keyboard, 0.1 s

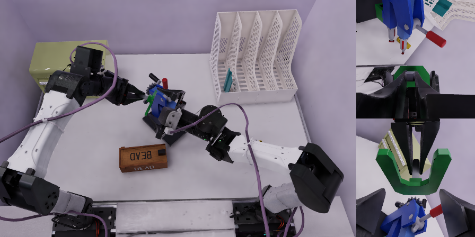R -56 666 446, -90 -10 41, 36 -68 63, 86. L -105 656 471, 56 70 44, 38 -69 62, 12. Camera 952, 2 86 51, 100 -2 0

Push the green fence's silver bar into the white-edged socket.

L> x12
